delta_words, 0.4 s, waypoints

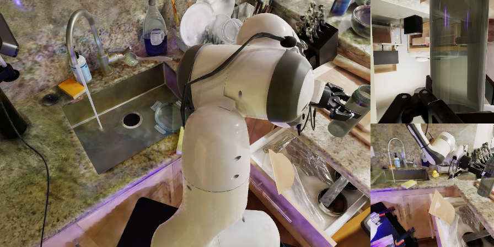R 553 670 582, 95 26 -14, 15 1 99, 64. Camera 1023, 0 79 61, 100 0 0

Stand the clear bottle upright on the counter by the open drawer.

R right 31 down 36 near 9 cw 1 tipright 3 close 40
